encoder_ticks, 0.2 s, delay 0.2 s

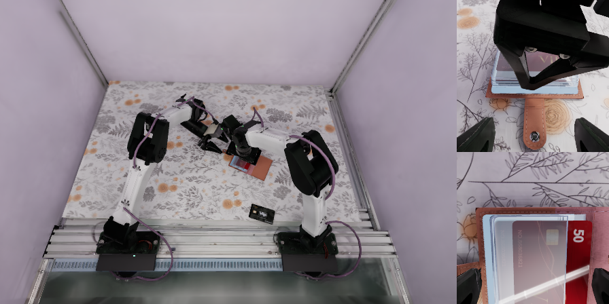R joints 38 116 79 -46 14 62, 337 -94 31, 23 -12 -97, -42 -91 1, 79. L joints -22 147 115 -65 63 97, 375 -7 45, -38 -81 -45, -91 41 1, 58. Camera -110 4 850, 49 -4 -87, 0 -100 4
2485,3367,2946,1523,2202,2749,79,1796,3720,3356,1312,2767,3147,58

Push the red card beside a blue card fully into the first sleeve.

2485,3377,2944,1526,2198,2747,79,1796,3720,3356,1312,2767,3147,58
